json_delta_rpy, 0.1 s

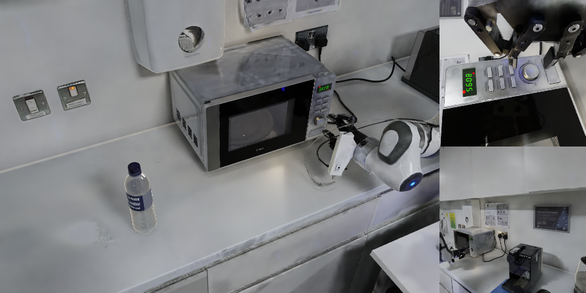R 473 276 97, 99 3 -11, -12 20 -97, 50. Camera -357 1013 877, 71 -31 -63, -40 -92 -1

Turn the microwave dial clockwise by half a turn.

{"arm": {"position": {"x": 4.2, "y": 0.5, "z": -0.1}}}
